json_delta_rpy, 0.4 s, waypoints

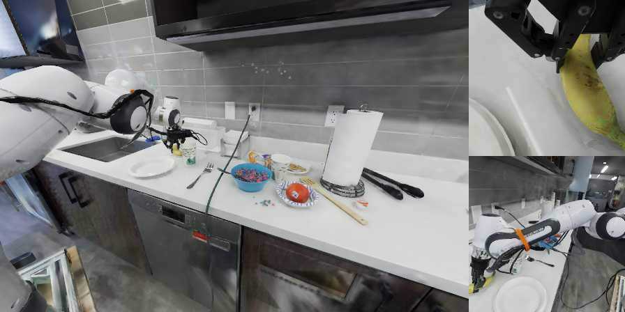R 647 523 20, 6 27 -96, 97 -24 -1, 35. Camera 165 -393 402, 70 59 -40, 65 -76 1

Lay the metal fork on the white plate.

{"arm": {"position": {"x": -1.2, "y": 0.1, "z": 1.8}, "rotation": {"roll": -0.1, "pitch": 0.0, "yaw": 0.1}, "grip": 0.63}}
